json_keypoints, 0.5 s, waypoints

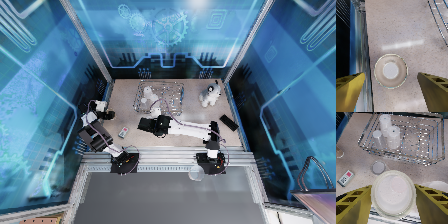R 190 73 235, 67 13 -73, 18 -98 -1, 63. L 323 473 107, 65 -13 -75, -18 -98 1, 92. Camera -170 -1 953, 51 0 -86, 0 -100 0
{"right": {"points": [109.0, 57.1, 322.4, 182.6, 113.3, 235.7, 197.2, 32.1, 234.7]}, "left": {"points": [245.2, 488.5, 197.1, 313.1, 418.2, 107.7, 333.4, 528.2, 106.7]}}

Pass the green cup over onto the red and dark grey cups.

{"right": {"points": [142.5, 74.4, 289.0, 217.1, 115.2, 201.8, 226.4, 74.0, 200.7]}, "left": {"points": [264.4, 486.9, 163.2, 332.8, 416.5, 74.2, 353.2, 527.1, 73.5]}}
